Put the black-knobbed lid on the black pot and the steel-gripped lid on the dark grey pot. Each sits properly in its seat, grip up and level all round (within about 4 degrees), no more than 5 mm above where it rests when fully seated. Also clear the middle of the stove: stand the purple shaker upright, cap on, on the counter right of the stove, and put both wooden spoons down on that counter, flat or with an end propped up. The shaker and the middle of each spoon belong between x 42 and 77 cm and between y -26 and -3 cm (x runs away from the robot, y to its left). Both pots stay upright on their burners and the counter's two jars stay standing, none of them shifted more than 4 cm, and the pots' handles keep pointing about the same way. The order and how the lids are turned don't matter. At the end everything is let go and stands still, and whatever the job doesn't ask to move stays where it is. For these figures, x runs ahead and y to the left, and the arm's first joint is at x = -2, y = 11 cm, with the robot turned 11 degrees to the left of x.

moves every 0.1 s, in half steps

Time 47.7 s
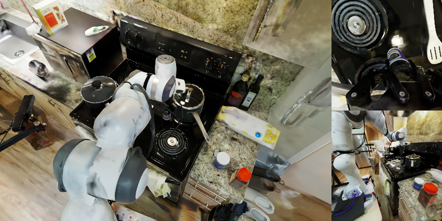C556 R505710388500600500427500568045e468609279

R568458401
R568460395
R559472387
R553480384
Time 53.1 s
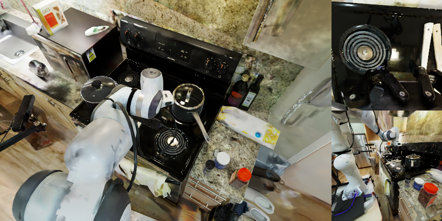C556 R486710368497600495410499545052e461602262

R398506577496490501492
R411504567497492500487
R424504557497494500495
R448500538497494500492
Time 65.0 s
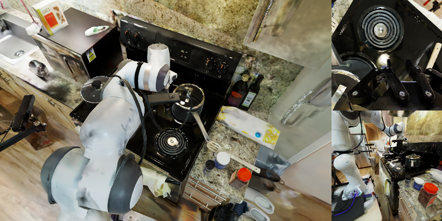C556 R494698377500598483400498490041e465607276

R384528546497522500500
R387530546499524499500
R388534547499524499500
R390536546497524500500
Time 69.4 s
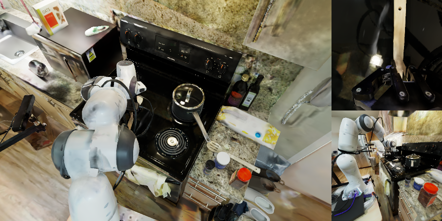C556 R455731393496598481402500519020e459618295

R532452476500492500490
R555450459500486500490
R588450438500484500490
R595448430500482500490
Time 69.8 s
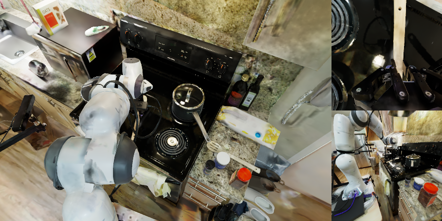C556 R467721384497598480400499509020e461612286

R599450426500480500490
R600450428500478500490
R600454428500480500490
R603454428499480499490
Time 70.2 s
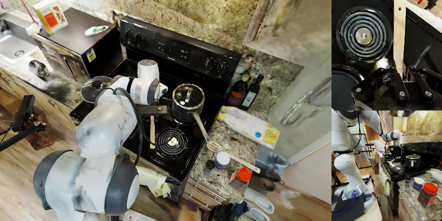C556 R489711368500598480400499494020e463605272

R604458429499480499490
R604458432500480500490
R607464435500480500490
R612468436500480500490
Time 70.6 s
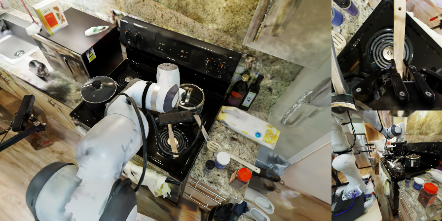C556 R511703354503598480402499479020e464602262

R614470442500480500490
R617468447500480500490
R620462456500478497490
R622460463499478499490
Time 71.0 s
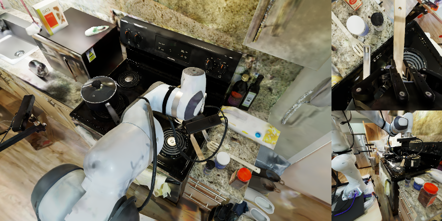C556 R535697343507598482407500464020e467602260

R624460471500480500490
R629462478499482501490
R623472490497482500490
R617480495497482500490
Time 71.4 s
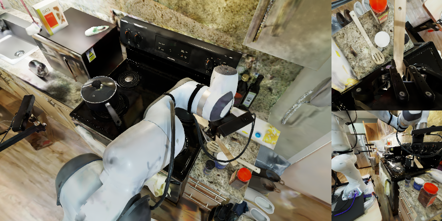C556 R561691339509598482413500452020e474605265

R615516504500480500490
R615544504501480501490
R603578510500480500490
R595590515500480500490
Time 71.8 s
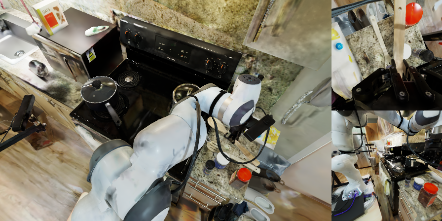C556 R583702339512598484421499439020e485612275

R579600520500480500490
R574606517500480500490
R565610520500480500490
R561612521501482501490
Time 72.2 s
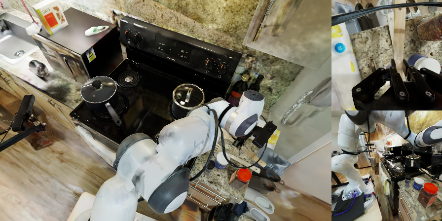C556 R597725342514598485430499428020e496623285

R551596517501484501490
R544582515501486499490
R528552514501490499490
R518536510500492500490
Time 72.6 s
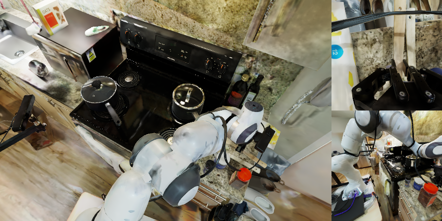C556 R604741344515598487437499422020e503632289

R511514506
R507502504
R501496504
hold
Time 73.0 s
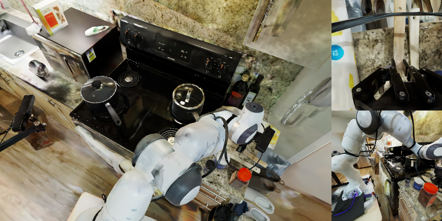C556 R606742344515598487438499421020e504634290

hold
hold
hold
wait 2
R500514500
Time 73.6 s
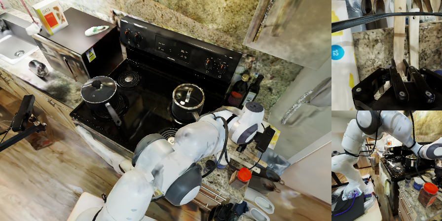C556 R605742344515598487438499421020e504634290

R500528500
R501532501
R503526503
R501510501500500500517
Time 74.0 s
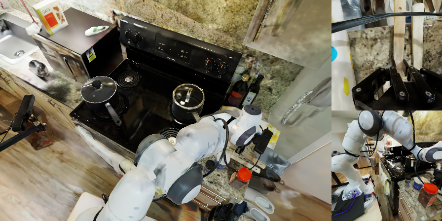C556 R605748344515598487438499421020e505636291

R503506500500500500517
R503504500501500499517
R500502500501500499510
hold
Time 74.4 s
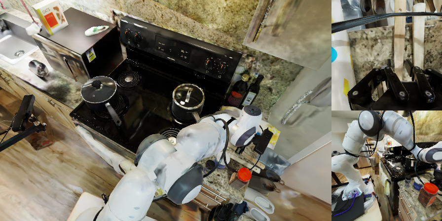C556 R606748345515598488438500421037e506636291

hold
hold
hold
hold
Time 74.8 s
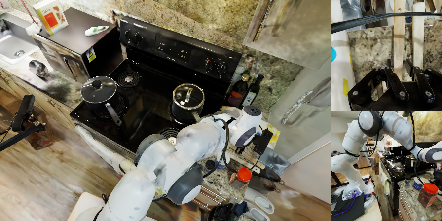C556 R606748344515598488438500421037e505635291

R500478500
R500456500
R499424499
R500410497
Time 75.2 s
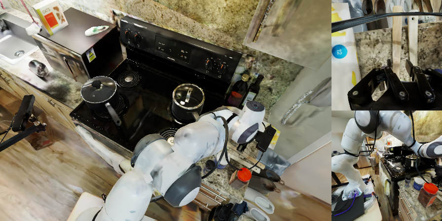C556 R606737345515598488438500421037e503631289

R501396499
R501392499
R500402497
R500418497
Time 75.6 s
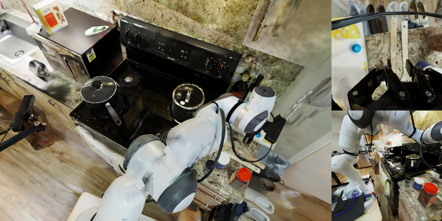C556 R605716345515598488438500421037e500626285

R501446499
R503462500
R501484499
R501494499
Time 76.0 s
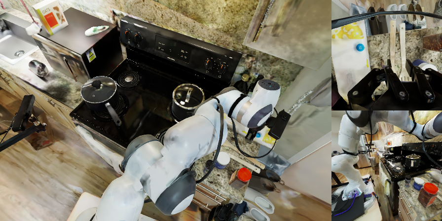C556 R605709345515598488438500421037e499624284

hold
hold
hold
hold
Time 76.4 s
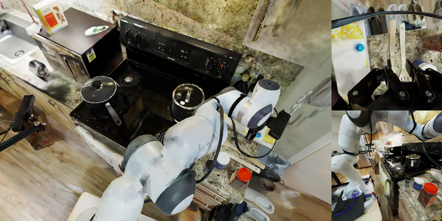C556 R605709345515598488438500421037e499624284

hold
hold
hold
hold
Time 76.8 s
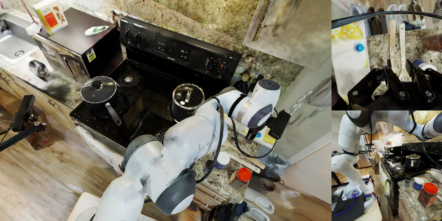C556 R606709345515598488438500421037e499624284

hold
hold
hold
hold
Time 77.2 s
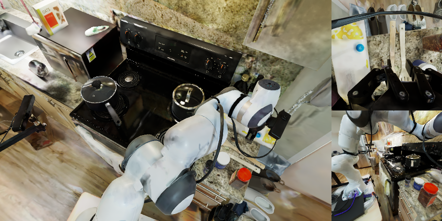C556 R606709345515598488438500421037e499625284

done
